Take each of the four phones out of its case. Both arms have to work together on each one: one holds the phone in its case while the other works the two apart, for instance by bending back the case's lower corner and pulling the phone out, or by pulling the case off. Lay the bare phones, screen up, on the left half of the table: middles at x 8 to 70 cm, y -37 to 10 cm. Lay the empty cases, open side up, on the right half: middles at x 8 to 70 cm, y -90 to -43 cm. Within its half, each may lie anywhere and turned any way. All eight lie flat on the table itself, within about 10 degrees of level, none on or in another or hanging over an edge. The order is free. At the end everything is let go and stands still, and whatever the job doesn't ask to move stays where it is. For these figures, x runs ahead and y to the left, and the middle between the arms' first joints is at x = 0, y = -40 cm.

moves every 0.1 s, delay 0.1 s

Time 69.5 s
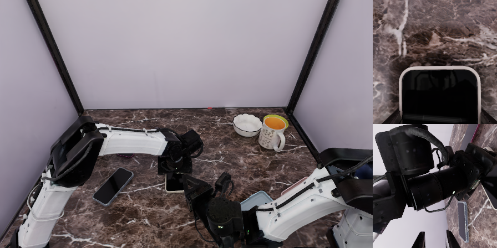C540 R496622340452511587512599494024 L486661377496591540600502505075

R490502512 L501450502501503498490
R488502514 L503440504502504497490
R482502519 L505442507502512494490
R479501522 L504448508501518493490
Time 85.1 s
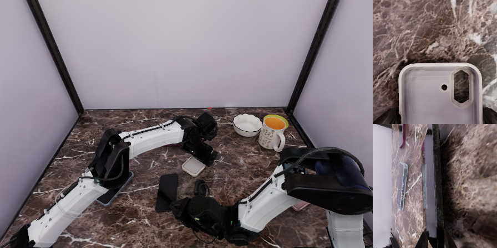C540 R484656337433549556555583493016 L513661392525592530576501435092

R500500501487504498507 L487437486
R501502500488503498511 L478442485502498498500
R500500498490502499506 L466457482501497499500
R498497498492501501505 L456473479500496500500
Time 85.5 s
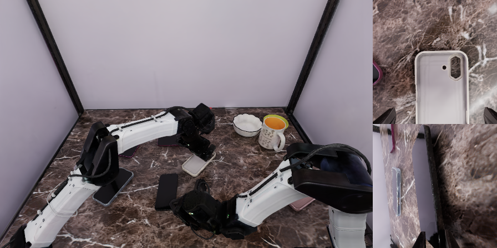C540 R485657338438556555557580482024 L509649388525592530576501435092

R497495498494500502500 L473480489502497497500
R500494496495500502500 L475483495504496495500
R505495493496500501500 L475485496504495494500
R508495490496499501500 L465490490503495496500
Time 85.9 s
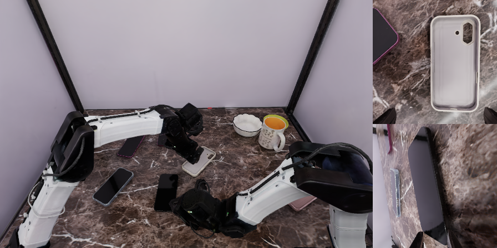C540 R485656338438557554556580479027 L497647382522593529577502437092

R509498490497499500500 L475485494504495495500
R513499490497499499500 L476481496505495494500
R514497488497499498500 L475484495505495494500
R516493485497499498500 L465490489503495495500
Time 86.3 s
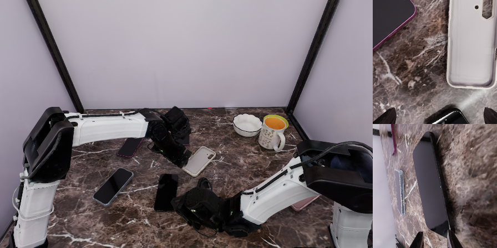C540 R487653338437556554554581478027 L486646378521593530580502439092

R513493486497499499500 L472489493503496496500
R509484488498500499500 L473488495504495495500
R507478492 L473489494504496495500
R506469494499502498500 L464494488503496496500
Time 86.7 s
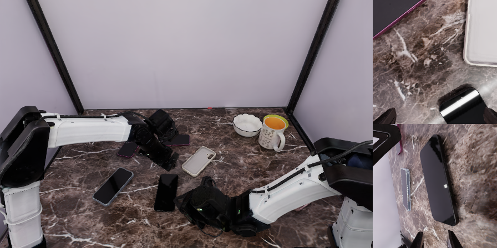C540 R489648336436555554553582478027 L475646375520593532582502443092

R503472495 L471493491503496497500
R499476498501504502495 L473491493503497496500
R499486500503507503495 L472493491503497496500
R499489502505509505500 L463497486502497497500
